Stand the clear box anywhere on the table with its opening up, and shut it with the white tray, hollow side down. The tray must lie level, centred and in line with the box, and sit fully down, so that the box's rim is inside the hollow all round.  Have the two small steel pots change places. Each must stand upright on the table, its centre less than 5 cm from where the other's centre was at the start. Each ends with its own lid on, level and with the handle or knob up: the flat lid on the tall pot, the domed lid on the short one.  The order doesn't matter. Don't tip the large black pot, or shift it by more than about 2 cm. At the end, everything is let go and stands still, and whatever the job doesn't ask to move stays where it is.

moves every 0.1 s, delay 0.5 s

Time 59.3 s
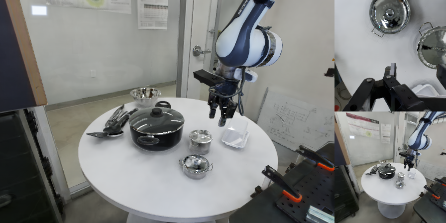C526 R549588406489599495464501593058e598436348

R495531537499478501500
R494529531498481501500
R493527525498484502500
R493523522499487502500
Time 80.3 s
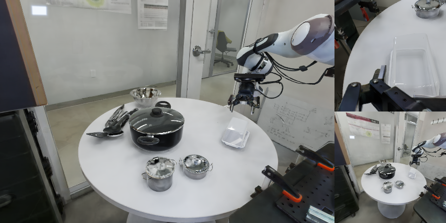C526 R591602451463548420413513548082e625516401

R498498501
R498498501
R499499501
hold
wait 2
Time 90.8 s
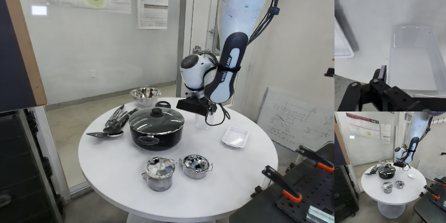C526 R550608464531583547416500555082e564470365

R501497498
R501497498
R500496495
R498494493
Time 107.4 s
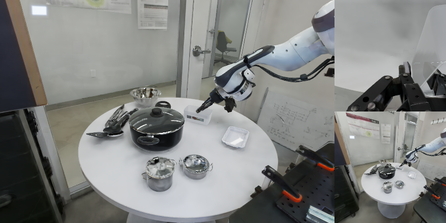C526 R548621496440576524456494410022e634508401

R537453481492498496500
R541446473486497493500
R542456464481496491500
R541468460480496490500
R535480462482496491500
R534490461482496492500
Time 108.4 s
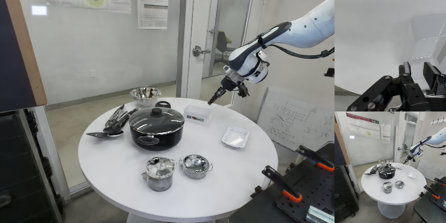C526 R564605490447584511456484411022e640487396

R532495464483496494500
R532498464483496493500
R530502466483495493500
R527505470484495494500
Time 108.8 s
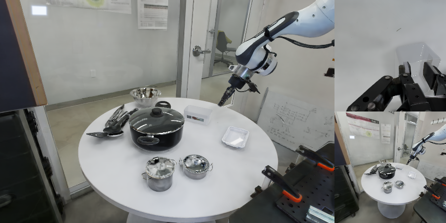C526 R575605480455589495456473414022e640479393

R516504480489495496500
R509509488491496497500
R504512491492495497500
R501515493492495498500
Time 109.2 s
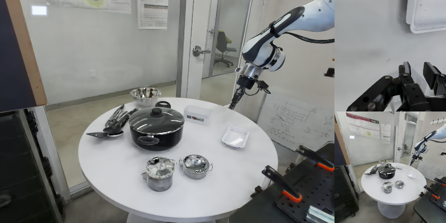C526 R587605470462590479455463419022e641475391

R499517495492495498500
R497517498493496500500
R497517499494497500500
R496517500495497501500
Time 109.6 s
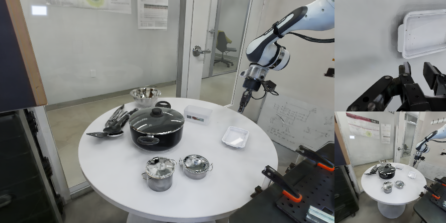C526 R595606462468589469453456423022e641474391

R496516500495497501500
R496516499495496501500
R495514500495496501500
R494512501496496502500
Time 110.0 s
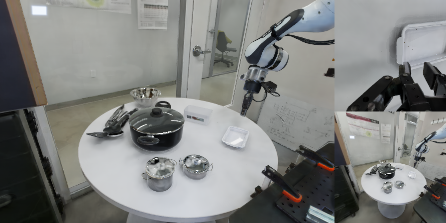C526 R598609460473589463452454425022e639476392

R492510502497497502500
R492508502497497503500
R491508502497497503500
R491507502497497503500
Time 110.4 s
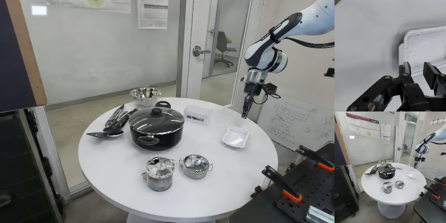C526 R600611459474588460452452426022e639478393

R492507503499497503500
R493505504500498503500
R496502503
R499498503
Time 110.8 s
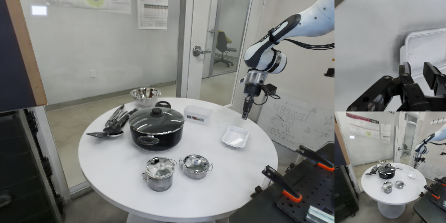C526 R600612458475587458452451427022e639480394

R500497501
R501496500
R501497499
R501498498
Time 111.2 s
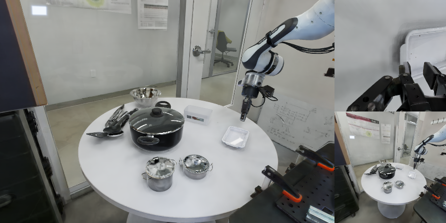C526 R598615459475586456453450427022e638483395

R501499497
R501499497
R500499497
R500499497
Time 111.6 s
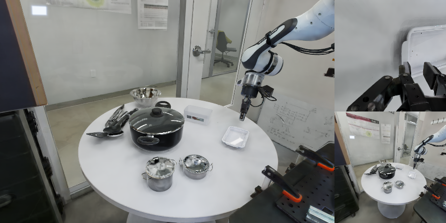C526 R597614460474586456455449427022e638484396

R500500497
R500499497
hold
hold
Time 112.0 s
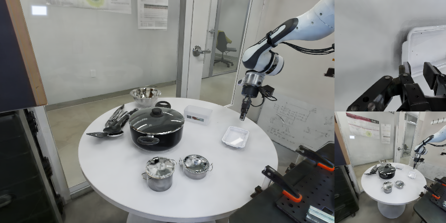C526 R598614460474586457455449427022e639484396

hold
R501498501
hold
hold
hold
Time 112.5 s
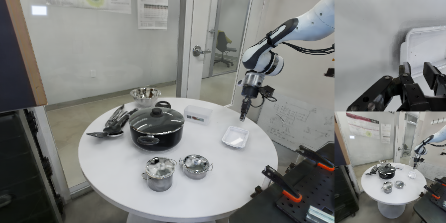C526 R598614459473586456455449427022e639484396

hold
hold
hold
R500508502493500503500
R500514503487499507500
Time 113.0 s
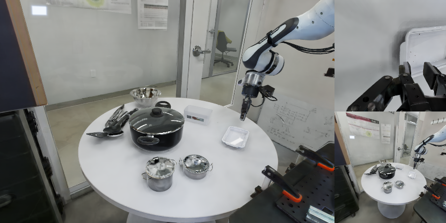C526 R598614459474586456455449427022e639483395

R500520506481499511500
R497527511478500514500
R494532513478500515500
R492534514479500515500
R492530517487502511500e445642494
R497520525494503507500e450616490
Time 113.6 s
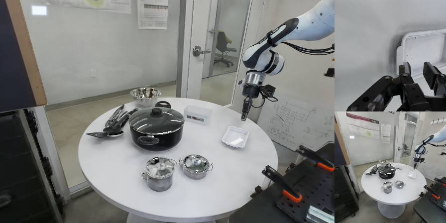C526 R599613457473583450457444430022e639487396

R500500500500500500500
R500500500
R500503494
R500503495
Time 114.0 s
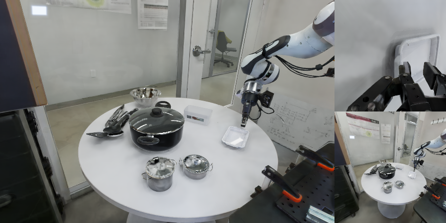C526 R597620452466565432467424444022e636507400

R500503497
R500503498
R500502498
R501502503499502501500
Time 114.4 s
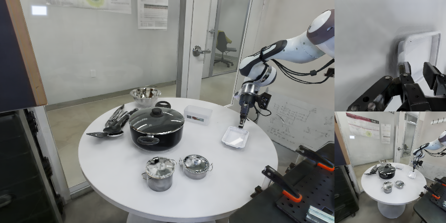C526 R596620453466564431469423445022e635512401

R502502509499503502500
R503503513498504503500
R502503515498505503500
R500505513498504503500
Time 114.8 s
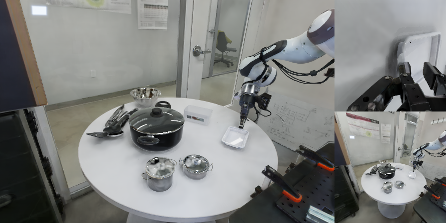C526 R596621453466563431469423445022e635512401

R498508510498504503500
R496509508498503503500
R494511506498502502500
R493512504
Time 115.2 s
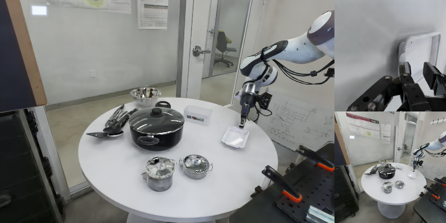C526 R597620454465563431468423445022e635514400

R493511503
R494508502
R495504502
R496502502
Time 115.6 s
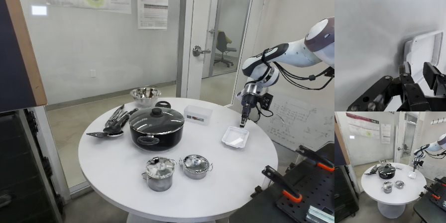C526 R599621457462562432468422447022e634519400

R497501502
R496501501
R497501503
R499500506
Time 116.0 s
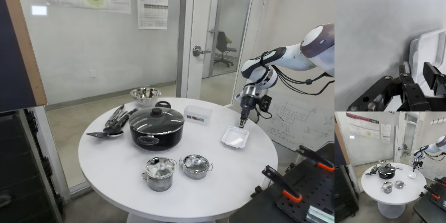C526 R598624457461562432468422447022e632523400

R503498508
R505496508
R505497506
R504499502
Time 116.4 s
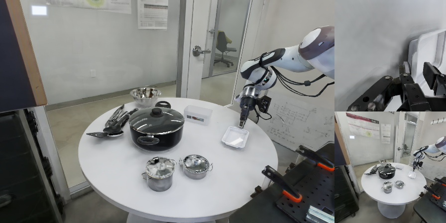C526 R597624456461560430469420448022e631525400

R501501500
R500502498
R499501498
hold
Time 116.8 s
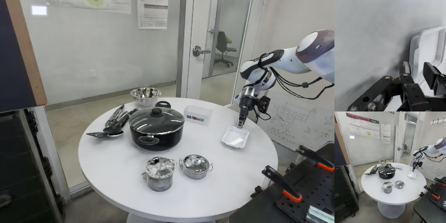C526 R596624457460560431468420448022e630527399

hold
hold
hold
R500500498
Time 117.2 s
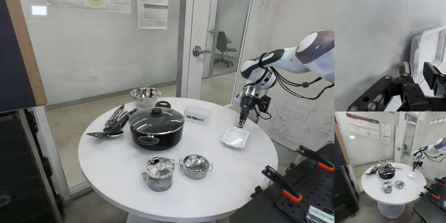C526 R597624458460561431468421448022e630527399

R498501496
R497501494
R497501494
R498498494
R499496494
R499496495
R500496496
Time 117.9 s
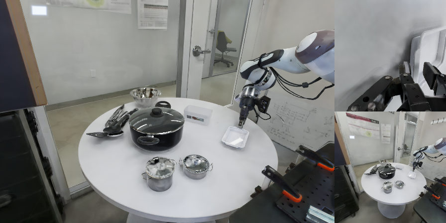C526 R596625457461561431469421448022e630527399

R500496497
R500496498
R500496499501501500478
R500496500501501500478
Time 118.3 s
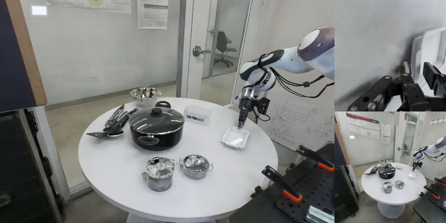C526 R595626456460561431469420448022e631525400

R500496500500501500481e501491501
R500496500500500500489
R500498500500500500489
R499500500500499499489
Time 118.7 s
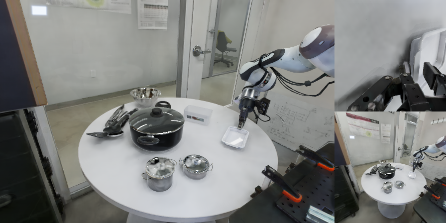C526 R595626455460561431469420448021e632523400

hold
R498502501
R499501501
hold
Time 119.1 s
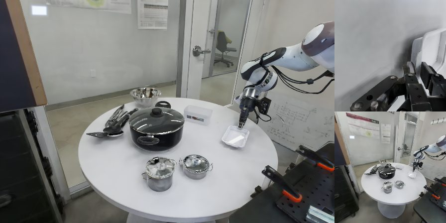C526 R596625455459560432469420448011e633521400

R500489501498500502490
R500478500496500503490
R498468496493500504490
R497463493492500505490
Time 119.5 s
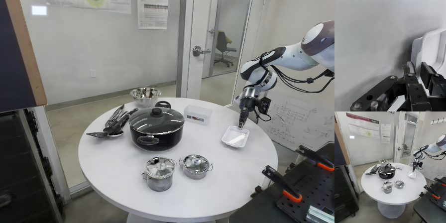C526 R595625454460560431468420448011e633520400

R494462490492500505490
R493462487491500505490
R493456486492501504490
R494448485492501503490
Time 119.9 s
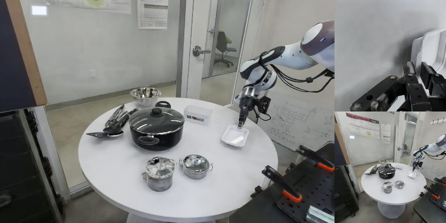C526 R595622454459559430470419449011e632520400

R496457487494502502490
R499468489495502501490
R500481490495502500490
R499490491495502500490
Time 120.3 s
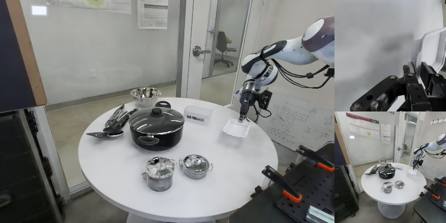C526 R593613453458553427474415454011e633516401

R498494492496502500490
R497495493496502500490
R498495495497501500490
R500495498
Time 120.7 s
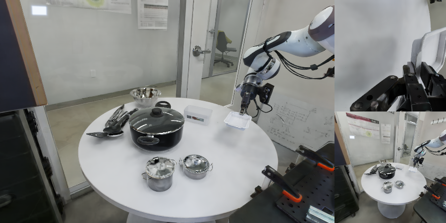C526 R592603452457551425476414455011e635509401

R502497500
R502499500
R502500500
R502501500
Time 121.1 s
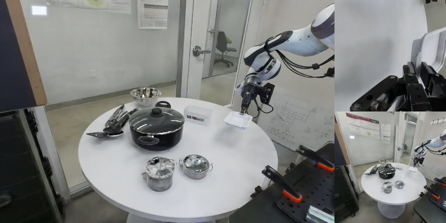C526 R592602450456548424476412458011e636508400

R502501500
R502501501
hold
hold
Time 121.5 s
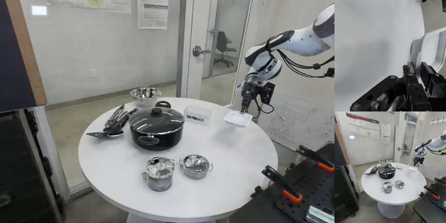C526 R591601449455547424476412460011e637508400

hold
hold
R498512498502500499490
R496523494504500498490
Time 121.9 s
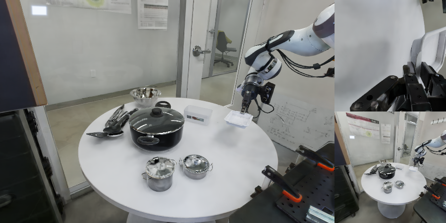C526 R592601449456547424475412460011e637508400

R493534491506500497490
R492540488506500497490
R493540485507500497490
R496537486507500497490
R499528489506500498490
R502523490505500499490
R503519492505500499490
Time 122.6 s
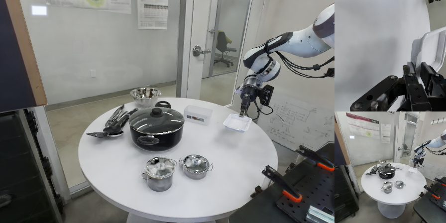C526 R591606448457550425473414457011e637508400

R503518494505499499490
R503514495504499500490
R503513496503499500490
R503513497503499501490
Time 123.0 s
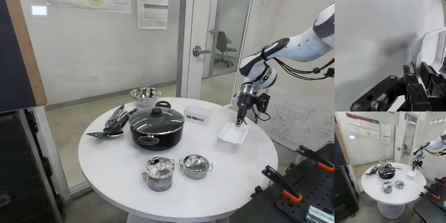C526 R588616445458555428470416454011e637508400

R503514498503499501490
R503516498503499501490
R502518499503499501490
R501519499503499501490
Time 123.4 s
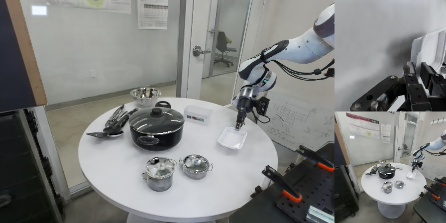C526 R587620444459557429469418452011e638507400

R500517500503500501490
R499515500503500501490
R499513501503499501490
R499512500
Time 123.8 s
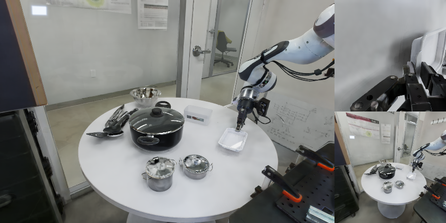C526 R588621443460557429469418452011e638508400

R499512500502499502514
R499511501502499502509
R499510500502500501509
R499508501
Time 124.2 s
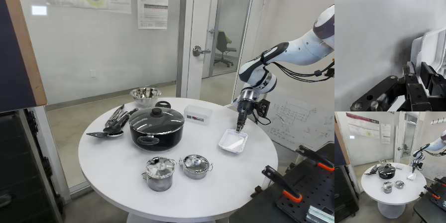C526 R589623443460558429469418452011e638508400

R499504501
hold
hold
hold
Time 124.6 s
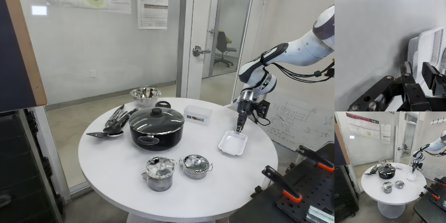C526 R589624443460558429470419451019e638509400

hold
hold
hold
hold
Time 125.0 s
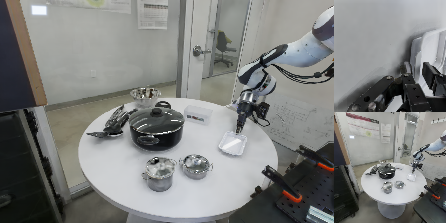C526 R589626443460559430470419450019e637509400

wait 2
R500497501
R501495502
R501495502
R501495502
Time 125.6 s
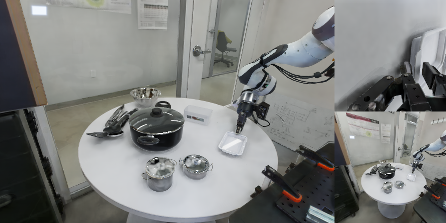C526 R588626443459559430470419450019e637509400

R501495502
R502495501
R501495501
R501496500
R501496499
R501497498
R501498497
R500499497
R500499497
hold
